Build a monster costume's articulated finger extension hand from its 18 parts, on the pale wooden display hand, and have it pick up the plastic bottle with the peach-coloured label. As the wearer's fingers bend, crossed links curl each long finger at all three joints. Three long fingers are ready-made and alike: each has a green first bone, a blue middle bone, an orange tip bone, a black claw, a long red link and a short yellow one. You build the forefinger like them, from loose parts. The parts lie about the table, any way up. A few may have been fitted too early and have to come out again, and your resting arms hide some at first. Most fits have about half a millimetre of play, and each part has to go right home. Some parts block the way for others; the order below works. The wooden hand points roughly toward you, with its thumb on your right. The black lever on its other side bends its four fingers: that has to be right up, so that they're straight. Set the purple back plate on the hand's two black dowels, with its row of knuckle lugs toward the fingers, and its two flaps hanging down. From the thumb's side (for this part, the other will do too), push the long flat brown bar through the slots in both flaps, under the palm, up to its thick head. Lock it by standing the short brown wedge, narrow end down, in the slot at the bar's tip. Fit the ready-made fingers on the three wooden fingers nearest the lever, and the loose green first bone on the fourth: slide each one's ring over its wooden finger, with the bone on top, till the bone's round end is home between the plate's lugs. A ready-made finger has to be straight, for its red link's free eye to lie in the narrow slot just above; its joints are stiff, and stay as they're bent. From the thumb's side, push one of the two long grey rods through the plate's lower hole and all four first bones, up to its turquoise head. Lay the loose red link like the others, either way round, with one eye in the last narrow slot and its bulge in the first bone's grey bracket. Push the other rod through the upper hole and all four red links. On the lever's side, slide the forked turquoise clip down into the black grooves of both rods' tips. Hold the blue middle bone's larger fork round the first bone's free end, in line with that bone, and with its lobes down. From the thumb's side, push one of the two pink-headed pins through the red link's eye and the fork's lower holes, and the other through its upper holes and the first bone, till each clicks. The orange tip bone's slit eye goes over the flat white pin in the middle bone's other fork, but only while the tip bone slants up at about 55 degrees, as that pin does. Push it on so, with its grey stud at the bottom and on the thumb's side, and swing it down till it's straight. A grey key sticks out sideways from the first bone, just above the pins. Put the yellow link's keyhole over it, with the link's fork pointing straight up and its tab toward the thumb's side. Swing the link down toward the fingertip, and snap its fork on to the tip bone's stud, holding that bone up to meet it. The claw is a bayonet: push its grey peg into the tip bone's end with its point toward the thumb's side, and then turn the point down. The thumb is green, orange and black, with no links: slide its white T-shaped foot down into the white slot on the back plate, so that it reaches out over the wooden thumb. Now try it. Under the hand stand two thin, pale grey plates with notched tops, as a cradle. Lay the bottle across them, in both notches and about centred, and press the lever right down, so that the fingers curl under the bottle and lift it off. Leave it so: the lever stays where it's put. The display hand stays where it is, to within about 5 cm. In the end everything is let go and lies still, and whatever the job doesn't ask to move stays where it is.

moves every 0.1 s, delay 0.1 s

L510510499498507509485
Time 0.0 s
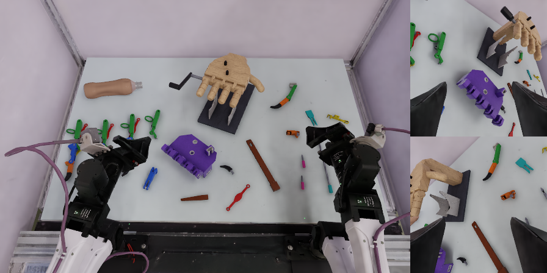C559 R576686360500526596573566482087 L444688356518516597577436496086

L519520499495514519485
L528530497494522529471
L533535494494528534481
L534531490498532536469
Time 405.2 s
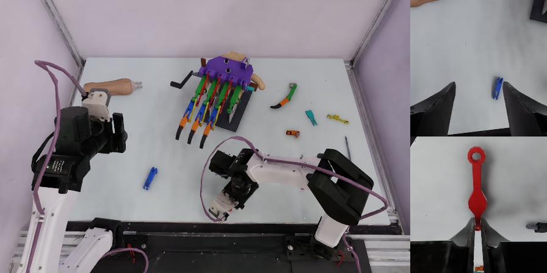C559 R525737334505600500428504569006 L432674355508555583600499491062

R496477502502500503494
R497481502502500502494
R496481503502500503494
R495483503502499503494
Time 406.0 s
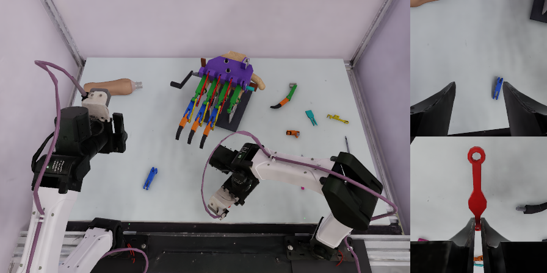C559 R524730335502600502428500569006 L432674355508555583600499491062

R500502500
R500502500
R500502500
hold
R500502500
R500502500
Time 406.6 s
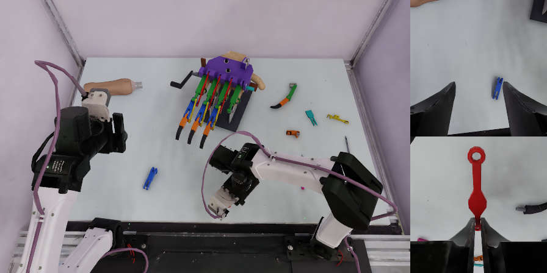C559 R524730335501600502428500569006 L432674355508555583600499491062

hold
R500502500
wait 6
R501502499
R501502499
R507492505497510504494
R512482510494519509494
R519468515491530516494
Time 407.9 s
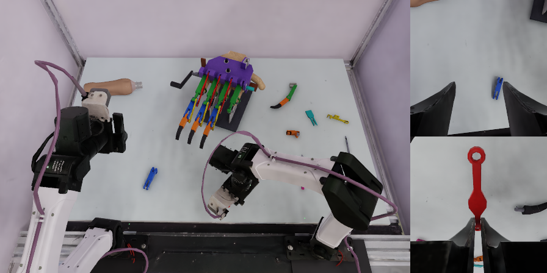C559 R524730335500600501429500570006 L432674355508555583600499491062

R523454518490538521494
R521442515491541525494
R518438512491541527494
R514442509490540528494
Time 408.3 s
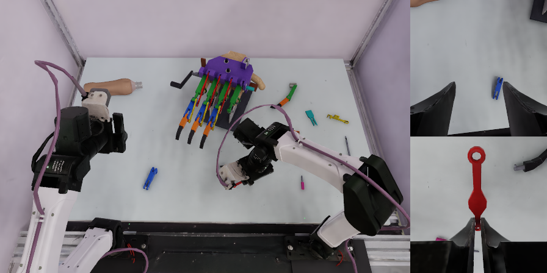C559 R532720343481598497459495591006 L432674355508555583600499491062

R511446508489540528494
R503452512490539529494
R497455517491539531494
R489458526492539533494
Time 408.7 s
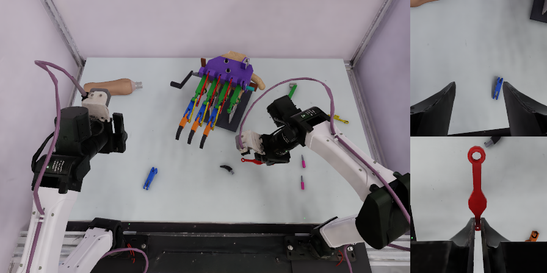C559 R538707347458591502499498600006 L432674355508555583600499491062

R483458535493539535494
R477458545494537538494
R474457552495536540494
R472458556493533542494
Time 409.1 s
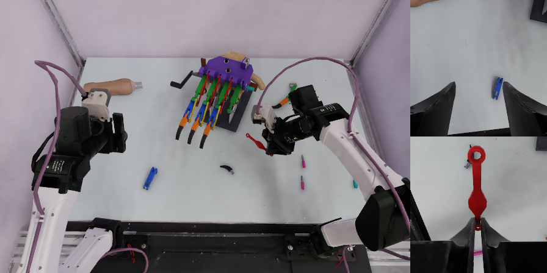C559 R537700356438577515536511592006 L432674355508555583600499491062

R471462558491530543494
R471468554486525545494
R472469552485521545494
R475465545484515545494
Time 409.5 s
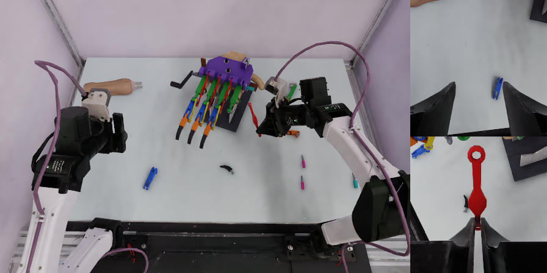C559 R531693372422554531555537575006 L432674355508555583600499491062

R477461539485511544494
R482459529485506542494
R488459520485502540494
R494461509484497537494
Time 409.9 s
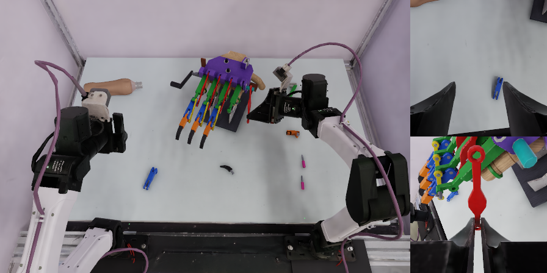C559 R525690382411528535544570556006 L432674355508555583600499491062

R498463501484494534494
R492473499489493526494
R483482499494493518494
R477487503499495511494
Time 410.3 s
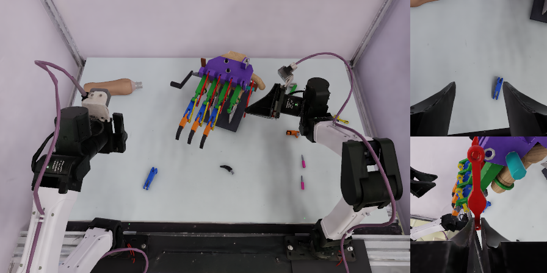C559 R524686385405507530520589541006 L432674355508555583600499491062

R473491506502497507494
R480490505504499504494
R490487508505501503494
R494486507505501503494
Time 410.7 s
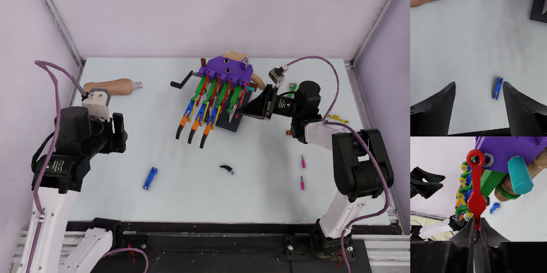C559 R518687385404503526513591539007 L432674355508555583600499491062

R494486506505501502494
R494486506505501502494
R494486505505501502494
R495487505505501502494
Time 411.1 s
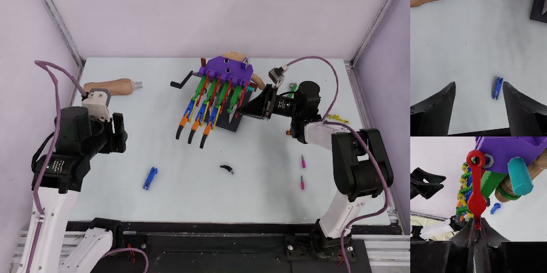C559 R518687385404502526513592538007 L432674355508555583600499491062

R496488505506501502494
R499490504505500501494
R501494503503501501494
R504501502
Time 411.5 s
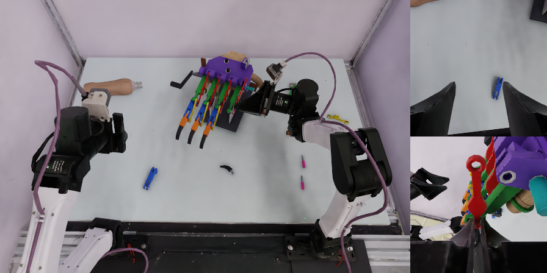C559 R516683386403499526511589544007 L432674355508555583600499491062

R505505501
R504506501497501499494
R504507500497501499494
R503507500497501499494
R503506500
R503506500
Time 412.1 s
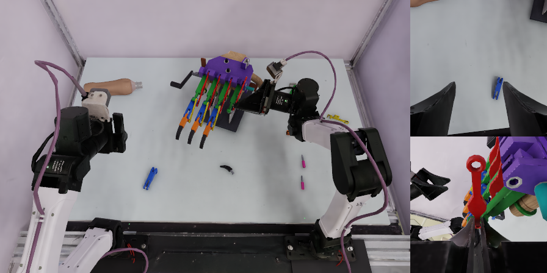C559 R516682386403498526510589545007 L432674355508555583600499491062

R502506499
R501505499
R500503499
hold
